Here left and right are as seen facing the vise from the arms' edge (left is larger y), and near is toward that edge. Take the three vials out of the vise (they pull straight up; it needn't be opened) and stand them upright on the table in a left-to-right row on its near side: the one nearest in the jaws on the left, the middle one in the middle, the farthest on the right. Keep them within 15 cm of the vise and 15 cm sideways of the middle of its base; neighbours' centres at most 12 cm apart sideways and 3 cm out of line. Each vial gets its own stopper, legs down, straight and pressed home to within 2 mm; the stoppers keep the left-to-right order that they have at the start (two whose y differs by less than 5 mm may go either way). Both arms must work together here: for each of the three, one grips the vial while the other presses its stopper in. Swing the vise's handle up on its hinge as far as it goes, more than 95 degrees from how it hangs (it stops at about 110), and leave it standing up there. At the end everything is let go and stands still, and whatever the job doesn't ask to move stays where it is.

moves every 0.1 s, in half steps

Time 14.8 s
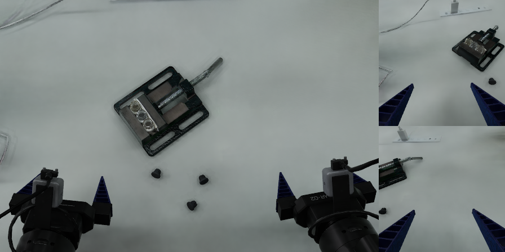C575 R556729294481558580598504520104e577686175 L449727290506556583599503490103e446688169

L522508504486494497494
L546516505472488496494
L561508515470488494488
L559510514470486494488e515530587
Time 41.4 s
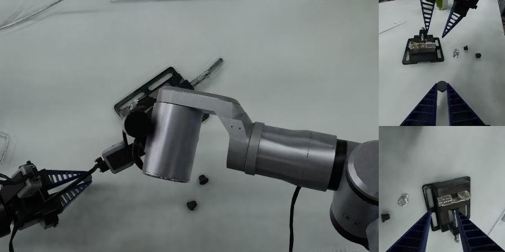C575 R484732313480595522448470580045e556650271 L455736290582537544549495413018e394654220

R495496510503484484500
R500500506501494492500
R504502504
hold
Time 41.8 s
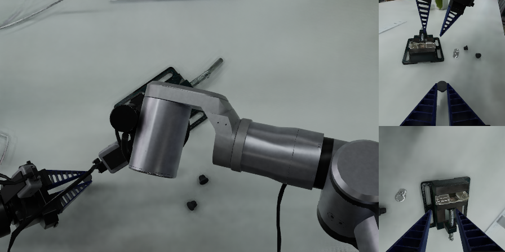C575 R484731314483596522443473577045e552649271 L455736290582537544549495413018e394654220

hold
hold
R496526502502498500500
R492550505
R496548504
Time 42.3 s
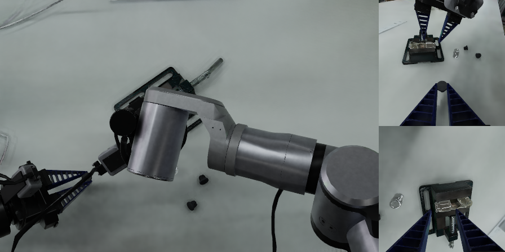C575 R483736314483596522442472576045e550651270 L455736290582537544549495413018e394654220

R500530506
R500520506
R500518504e486494499
R500514504e488488501
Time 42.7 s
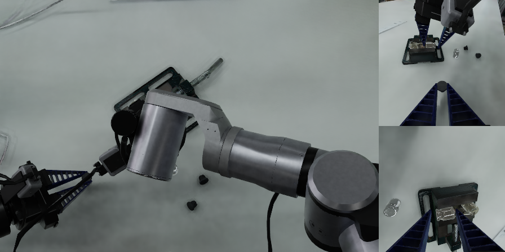C575 R482742315483596522442472577045e547652269 L455736290582537544549495413018e394654220

R499508508
R500504504500500500460
R500502500500498500460
R500500500500500500470
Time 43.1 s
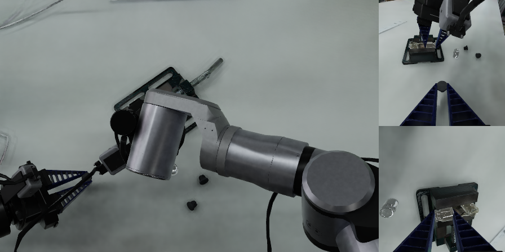C575 R482743316483596522442472576032e546651269 L455736290582537544549495413018e394654220

R500500500500500500470
R500500500500500500470
R502494500
R502488498
R502478496
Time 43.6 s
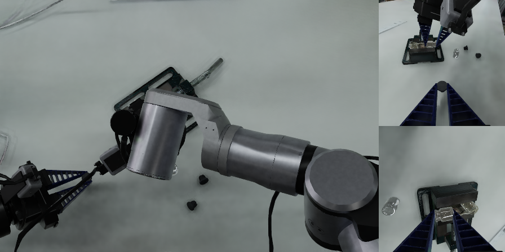C575 R483741315483596522442472576032e547650269 L455736290582537544549495413018e394654220

R502472494
R505462492
R505456490e521464516
R500472494e511474511
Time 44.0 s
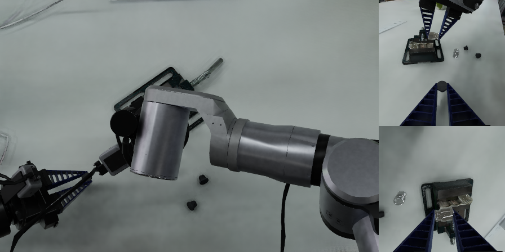C575 R484735314483596522442473577032e550646272 L455736290582537544549495413018e394654220

R500492500
hold
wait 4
R522502480496506498490
R543502457492514497490
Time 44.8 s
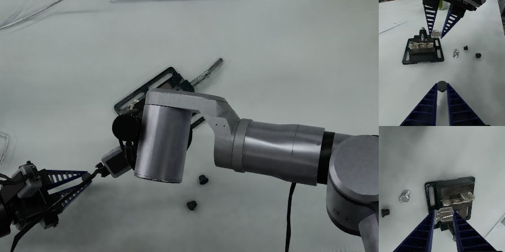C575 R487734311485597521445474579032e553645272 L455736290582537544549495413018e394654220

R552504448490514495490
R531502464494506498490
R531502464494506498490
R544504455492512495490
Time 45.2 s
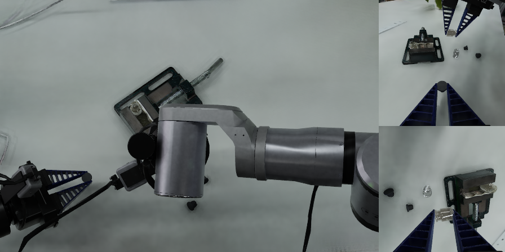C575 R494734304488598518450478584032e560645273 L455736290582537544549495413018e394654220

R552506450490514495490
R531502466494508498490
R531506466494508498490
R542510455492512497490
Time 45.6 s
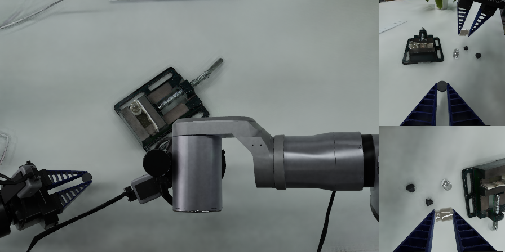C575 R504735294492599513459485590032e567645273 L455736290582537544549495413018e394654220

R554514448490514495490
R533508466494508498490e525516494
R531510466494510498490e523518492
R539512457490516497490
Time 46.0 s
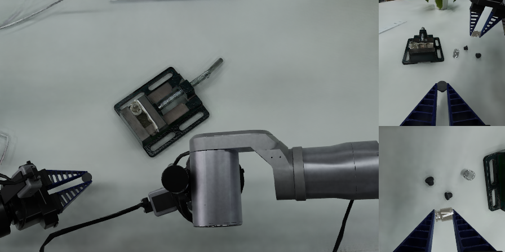C575 R512738286495600508467491594032e573648272 L455736290582537544549495413018e394654220

R544514455490514495490
R541514457488516495490
R542516455486520493490
R526510476492560497490
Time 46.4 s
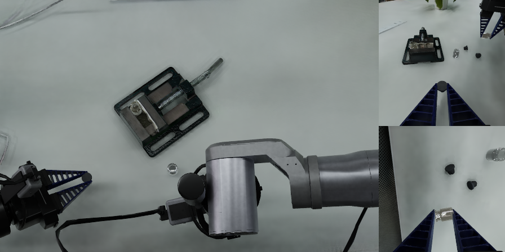C575 R520740278500600501479499598032e578650271 L455736290582537544549495413018e394654220

R507502492498596500490
R500498502500604500490e503540482
R496500500498602502490e504542480
R496502498498604502490
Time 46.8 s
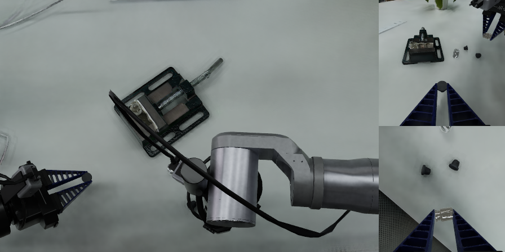C575 R521741277500600500561500579032e579657267 L455736290582537544549495413018e394654220

R498500502500604500490
R498500502500602502490
R498500502500602502490
R500498500498604500490
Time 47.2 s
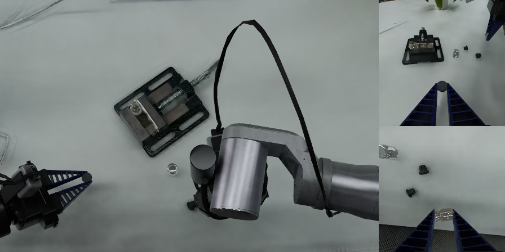C575 R521741277500600500599500511032e581662263 L455736290582537544549495413018e394654220

R498498500498604500490
R496500500500604502490
R496500498500602502490
R498516498494556494490
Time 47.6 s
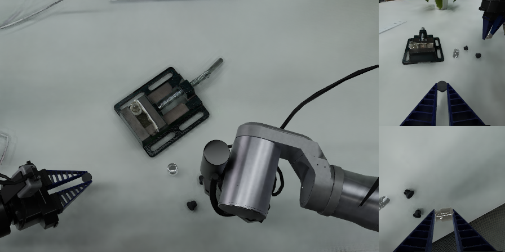C575 R521742277501600499581499442032e582667260 L455736290582537544549495413018e394654220

R498532498491510487490
R500534500489500485490
R502532500489500487490
R502524500493500489490e469488516
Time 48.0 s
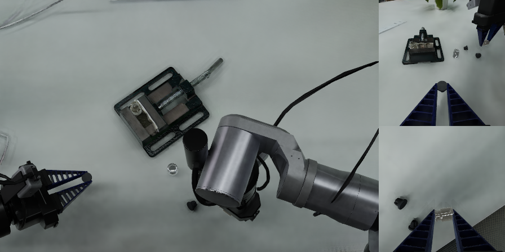C575 R521748277510599492580487441032e575669261 L455736290582537544549495413018e394654220

R502518498495500492490e477484516
R500512502496500494490
R500510500
R500504500498500498514
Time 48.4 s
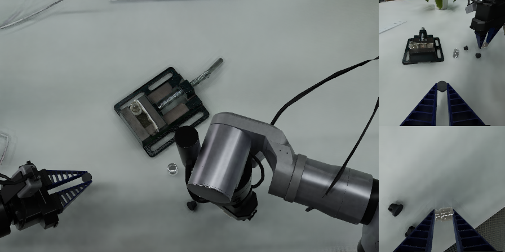C575 R522750277513599490579483441032e572667262 L455736290582537544549495413018e394654220

R500502500498500500511
R498502500500500500508
hold
hold
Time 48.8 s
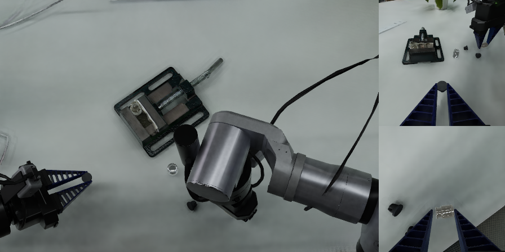C575 R522750277514598490579483441040e571667263 L455736290582537544549495413018e394654220

hold
R498490500
R498476500
R498464502505498508500
R494462506513498517500e554476506
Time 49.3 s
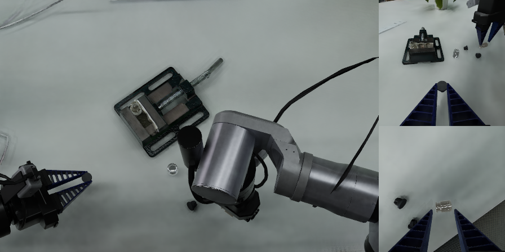C575 R521745277510599493579488440041e575665263 L455736290582537544549495413018e394654220

R494464502515500519492e560476503
R494464500513498519492
R496478500505454512500
R498492500502410504500
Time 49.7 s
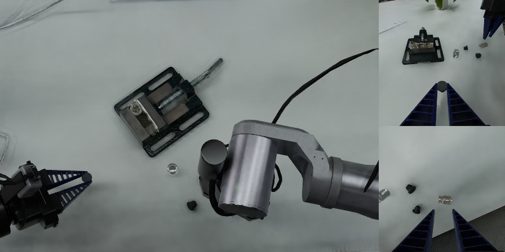C575 R521740277500600500592500461034e583661264 L455736290582537544549495413018e394654220

R498498502502398500500
R500500502500398498500
R498500502500400498500
R498500502500400500500e485494507
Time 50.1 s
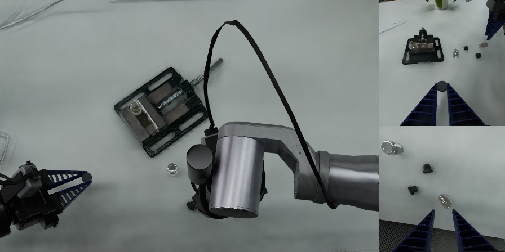C575 R521740278500600500592500539034e580656267 L455736290582537544549495413018e394654220

R500500500500400500500e490498503
R498500500500402500500
R498498500500444500500
R498498498500488500500
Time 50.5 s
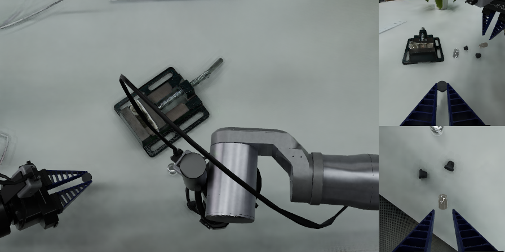C575 R521740278500600500560500580034e578655268 L455736290582537544549495413018e394654220

hold
hold
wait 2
R500506500493500491500
R502514498485502481500
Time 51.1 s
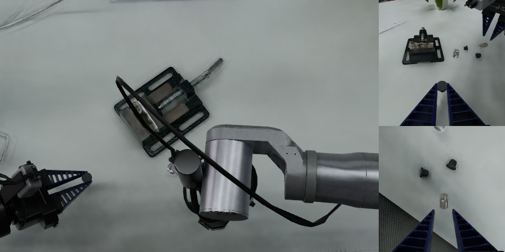C575 R521740277502600498560501580034e577655269 L455736290582537544549495413018e394654220

R502520502484504477500
R504520502484504477500
R506518502484504477500
R506518502484504477500
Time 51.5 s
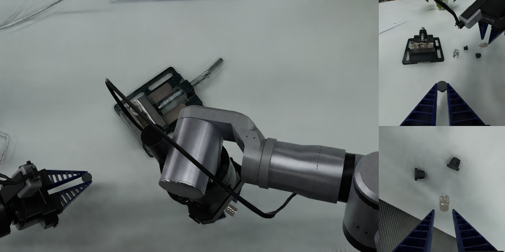C575 R521744277519597485561501579034e561657269 L455736290582537544549495413018e394654220

R506526502491504485500
R504534502e476500496
R504528500e490496499
R504514504
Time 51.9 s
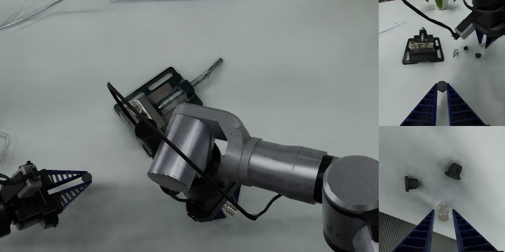C575 R522750277524595481562500578034e554657268 L455736290582537544549495413018e394654220

R500506502500500500494
R498502498500500502494
R498500498500500500488
R500500498500500500488
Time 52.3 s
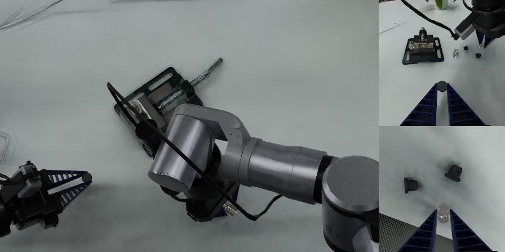C575 R522751277524595481562500578023e554657268 L455736290582537544549495413018e394654220

R500500500500500500488
R502500500500500500489
R502500500500500500494
R500500500500500500494
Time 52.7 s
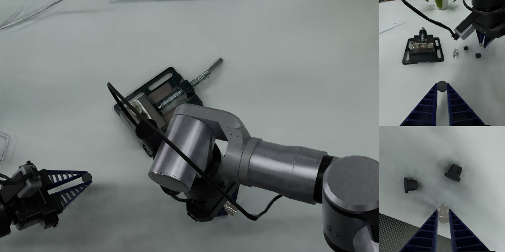C575 R522751277524595481562500578020e555657268 L455736290582537544549495413018e394654220

R498492500504500506494
R498482500509500511504
R498466500515500519500
R494456498518498525500
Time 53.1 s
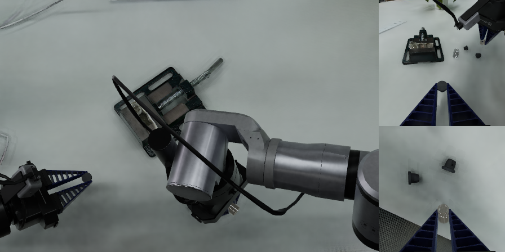C575 R522747278517598487563499577020e563655270 L455736290582537544549495413018e394654220

R494450498520498528500
R492450495520496528500
R496472496511496517500
R496492494
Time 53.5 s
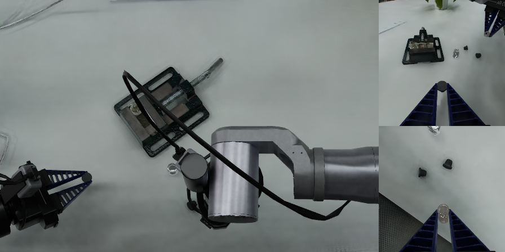C575 R521739278500600500562500578021e579650270 L455736290582537544549495413018e394654220

hold
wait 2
R469498512509500513500
R440500522520500526500
R461500509513500517500
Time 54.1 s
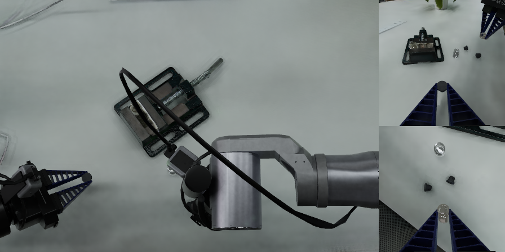C575 R514738281490599509562500578021e580651270 L455736290582537544549495413018e394654220

R463500507507498513500 L504500502
R442500522513500517500 L508498503500498502500
R434500519515500519500 L512498501
R436500519515500519500 L536500507
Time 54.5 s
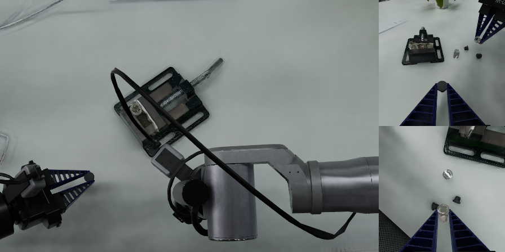C575 R503738285477596518562500579021e578654269 L457736291581539544550495413018e394654221

R434500519514500521500 L559508512
R437502517513498519500e487532487 L569504513
R438504519513498519500e485536485 L538506507
R432504521514500521500 L512510501
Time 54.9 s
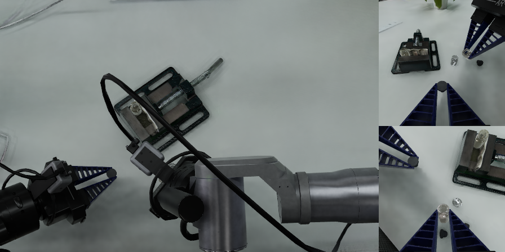C575 R489738290463588528561500579021e576660266 L466738293581538544550495413018e396657222

R442504520513502519500 L500514500
R447508516514500521500 L502508500
R446512518520500526500
R455516511520500528500
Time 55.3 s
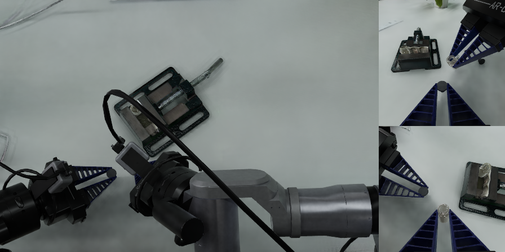C575 R476738295447575540561500579021e575667261 L466739293581538545550495413018e397658223

R463518507520498528500
R474518504520498528500
R478518500518500527500e517562431
R484514501518500527500
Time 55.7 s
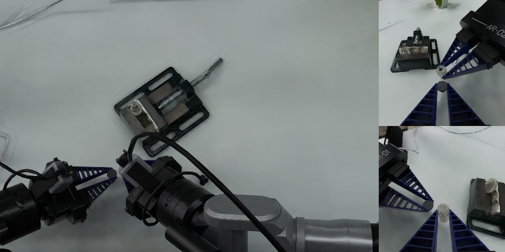C575 R470740297432554550559499581021e578678250 L466739293581538544550495413018e397658223

R488512503518502529500
R498526502509502517500
R502536496
R500520500
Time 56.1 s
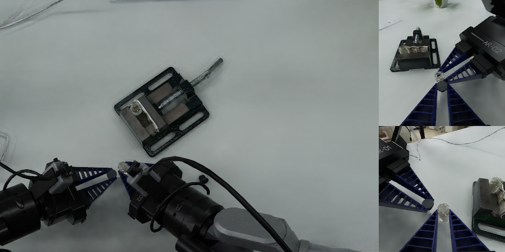C575 R469744297428544553559500580021e578686239 L466739293581538544550495413018e397658223

R500516500
R500516502
R500516500
R500512500
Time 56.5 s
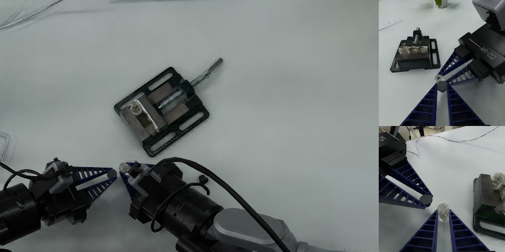C575 R469746297428544554559500580021e577687238 L466739293581538544550495413018e397658223

R498510500
R500508500500500500514
R500504500500500500511
R500502500498502500506
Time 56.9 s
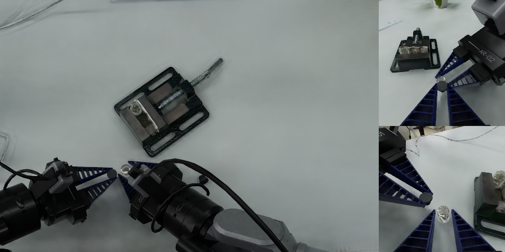C575 R469748297428544554559500580031e576687238 L466739293581538544550495413018e397658223

hold
hold
hold
R500502498496500496500
R500506498495500492500
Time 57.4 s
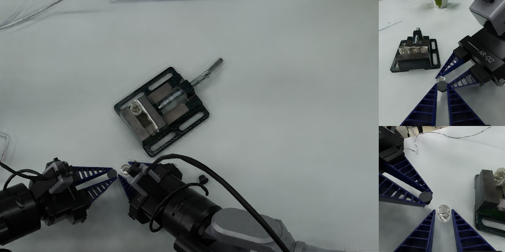C575 R469748297429546553560501580031e576686239 L466739293581538544550495413018e397658223

R502506500495498490500
R504510498493500489500
R504506498493500487500
R502508496491498487500
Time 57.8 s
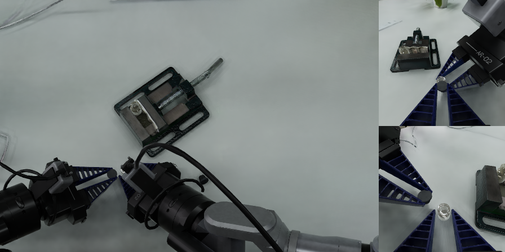C575 R469750296432554550560501580031e575683245 L466739293581538544550495413018e397658223

R502504500496498494494
R504504500500500498494
R506506498498500498488
R506504500498500498488
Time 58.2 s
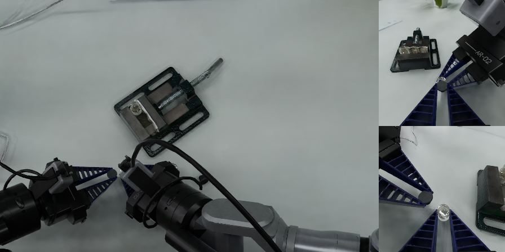C575 R469750296433555549559501580021e574682247 L466739293581538544550495413018e397658223

R504504500500500498489
R504504498500500498489
R504504498498500498494
R502502498498500498494
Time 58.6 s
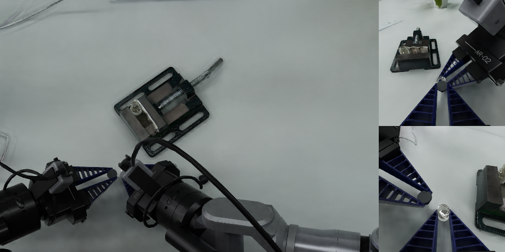C575 R469750297433556549559501580020e574682247 L466739293581538544550495413018e397658223

R502502498500500498494
R502502500500502500504
hold
hold
